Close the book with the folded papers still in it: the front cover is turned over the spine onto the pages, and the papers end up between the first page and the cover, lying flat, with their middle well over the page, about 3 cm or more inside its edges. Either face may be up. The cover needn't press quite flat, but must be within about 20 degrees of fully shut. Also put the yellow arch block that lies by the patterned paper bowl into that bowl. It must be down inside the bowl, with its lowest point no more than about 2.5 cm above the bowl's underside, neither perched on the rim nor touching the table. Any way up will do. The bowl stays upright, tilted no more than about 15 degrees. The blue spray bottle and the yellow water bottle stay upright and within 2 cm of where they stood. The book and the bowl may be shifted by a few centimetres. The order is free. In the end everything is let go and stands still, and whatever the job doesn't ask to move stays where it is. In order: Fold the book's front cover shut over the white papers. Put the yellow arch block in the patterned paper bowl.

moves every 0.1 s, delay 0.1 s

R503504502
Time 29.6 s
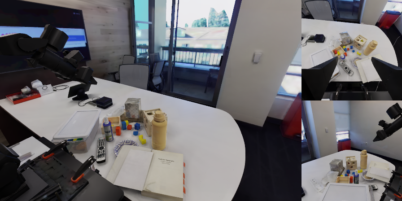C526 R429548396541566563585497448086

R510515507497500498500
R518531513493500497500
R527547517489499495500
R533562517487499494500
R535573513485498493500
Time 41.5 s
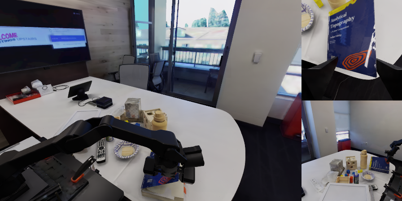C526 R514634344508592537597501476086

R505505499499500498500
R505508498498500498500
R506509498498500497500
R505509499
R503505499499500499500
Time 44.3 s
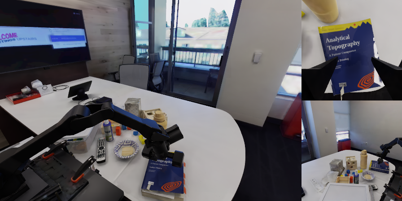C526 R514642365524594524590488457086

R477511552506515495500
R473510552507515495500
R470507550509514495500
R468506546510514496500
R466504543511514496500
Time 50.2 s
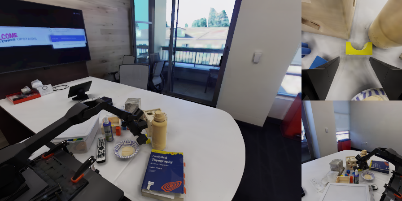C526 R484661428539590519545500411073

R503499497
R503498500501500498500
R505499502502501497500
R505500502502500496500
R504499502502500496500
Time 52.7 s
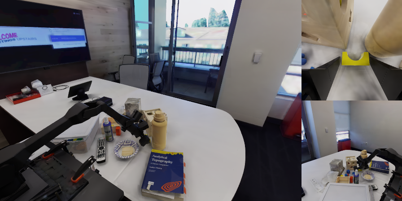C526 R490661429554580526544499410066

R500500500500500500488
R500500500500500500492
R501499500500500500492
R500499501500500500492
hold
hold
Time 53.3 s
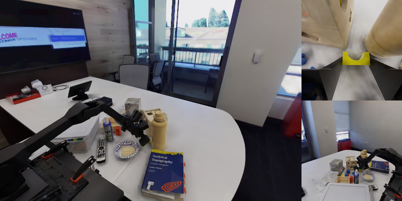C526 R490661429554580526544499410057

R498495497
R496489496
R494487495
R495486496
R494487496
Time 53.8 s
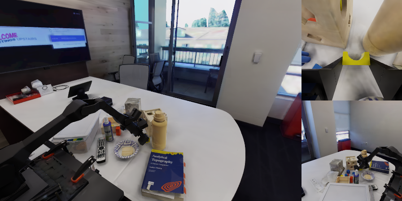C526 R489657428554580526544499410057

R494488495
R495487496
R494487496
R494487495
R495491496
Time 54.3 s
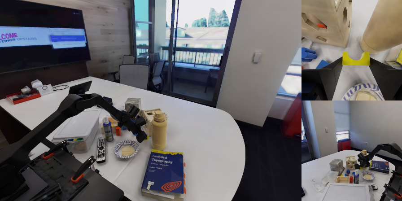C526 R487651426554580526545499410057

R498496499
hold
hold
hold
R495501496
R491501492
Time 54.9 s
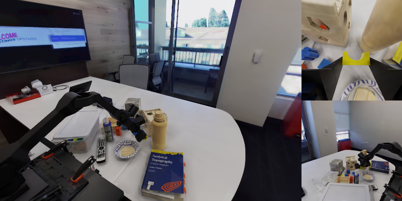C526 R486648425554580526545499410057

R488501489
R488501491
R489500491
R488500491
R488501490
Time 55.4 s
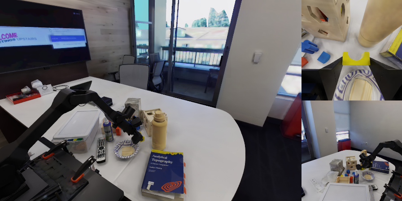C526 R480648420554580526544499410057

R489501490
R489501491
R489501491
R488501490
R489500491
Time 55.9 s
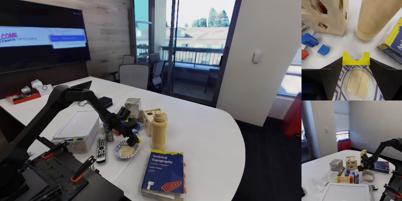C526 R475648415554580526544499410057

R489500491
R489501491
R489500491
R488501491
R489501490
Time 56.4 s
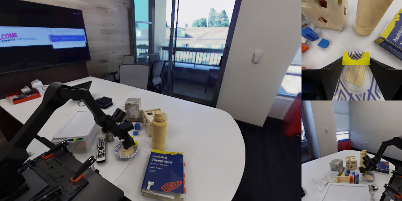C526 R469648411554580526544499410057

R489502490
R490501492
R494501495
R495503496
R494505496
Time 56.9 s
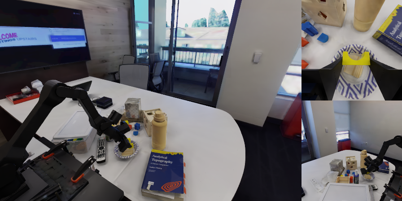C526 R465649407554580526544499410057

R493506495
R494505495
R495504497
R497505497
R497507498
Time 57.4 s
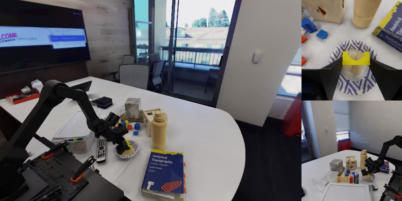C526 R462651405554580526544499410057

R498507498
R498506498
R497505498
R498505498
R498506499
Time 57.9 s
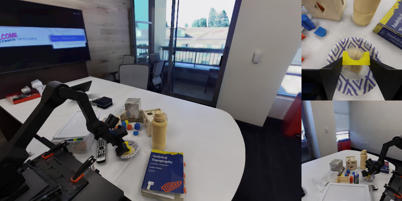C526 R461653404554580526544499410057

R498506498
R499504499
R499504499
R499504500
R499505500
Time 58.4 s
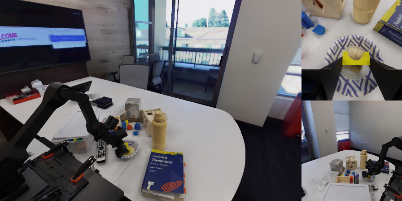C526 R461655404554580526544499410057

R498505500
R499504500
R499504499
R499502499
hold
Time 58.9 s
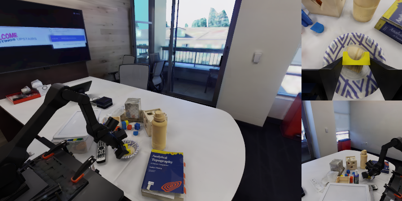C526 R460657403554580526544499410057

hold
hold
R500500500500500500514
R500501500500500500514
R500501500500500500510
hold
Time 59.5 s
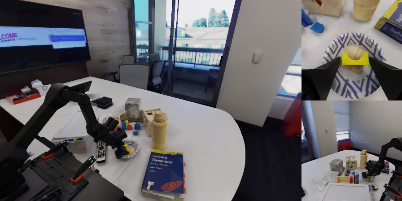C526 R460657403554580526544499410071

hold
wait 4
R497495498
R496489497
R493487496
R494487496
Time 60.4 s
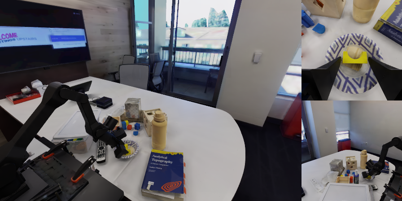C526 R459654403554580526544499410070

R493487496
R493488496
R494488496
R493488496
R493487496
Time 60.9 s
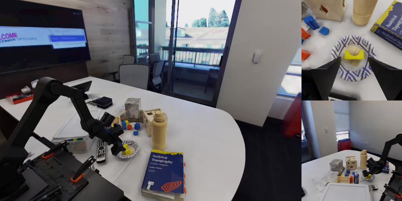C526 R456648402555580526544499410070

R492487496
R493488495
R494489497
R497493499
R498498499
